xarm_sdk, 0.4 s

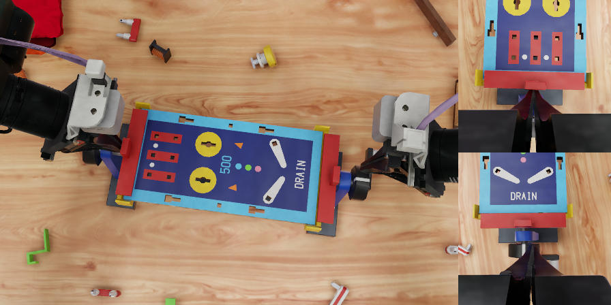R 281 -171 152, 11 80 -59, 99 -14 0, 0. L 313 149 130, -14 -78 -61, -99 12 8, 0. Camera 148 -1 755, 24 0 -97, 0 -100 0
right.set_servo_cartesian([280.8, -170.7, 152.3, -179.9, -54.0, 81.9])
right.set_gripper_position(0)
left.set_servo_cartesian([313.4, 149.1, 130.0, 172.8, -52.4, -91.1])
left.set_gripper_position(0)

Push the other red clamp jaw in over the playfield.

right.set_servo_cartesian([272.4, -169.9, 149.6, -175.3, -54.5, 78.7])
left.set_servo_cartesian([315.1, 143.6, 134.7, 173.7, -54.3, -92.3])
